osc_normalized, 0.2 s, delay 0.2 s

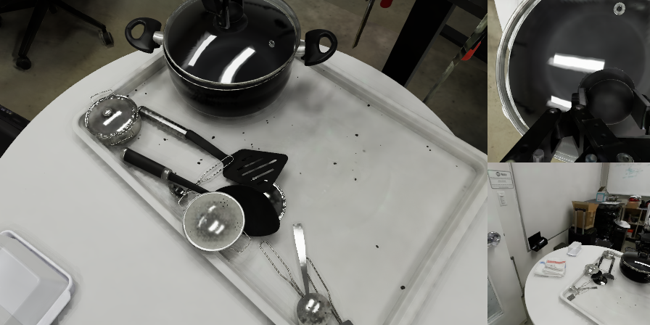R 508 -208 158, -2 1 -100, 94 34 -2, 46. Camera 809 165 536, -30 -34 -89, -74 67 -1

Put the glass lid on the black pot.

[-0.002, -0.002, -0.003, 0.000, 0.000, 0.000, 0.86]
